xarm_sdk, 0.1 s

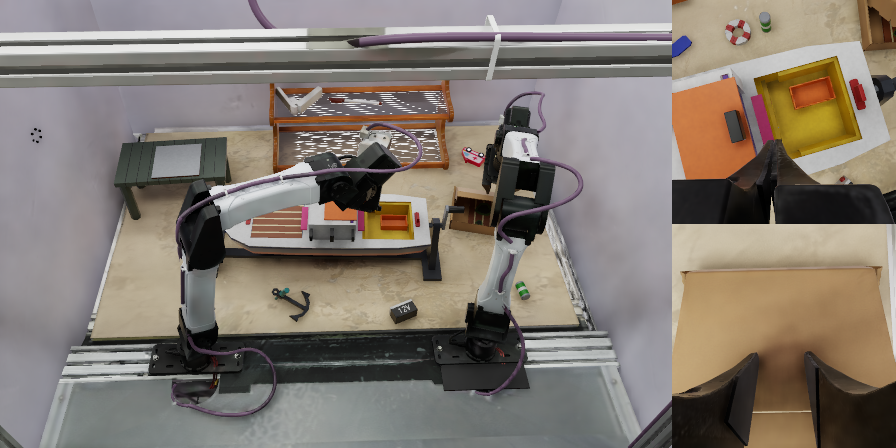R 394 -411 110, 47 -12 -87, -24 -97 0, 40. L 248 -70 239, 75 -25 -62, -31 -95 1, 0. Camera -638 29 1172, 66 -2 -75, -4 -100 0
right.set_servo_cartesian([393.8, -411.0, 110.2, -180.0, -29.0, -14.1])
right.set_gripper_position(393)
left.set_servo_cartesian([248.1, -70.3, 239.2, 179.5, -51.9, -17.8])
left.set_gripper_position(0)

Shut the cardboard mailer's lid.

right.set_servo_cartesian([374.2, -407.0, 97.8, -179.8, -30.1, -14.2])
right.set_gripper_position(386)
left.set_servo_cartesian([248.1, -70.3, 239.1, 179.5, -51.9, -17.8])
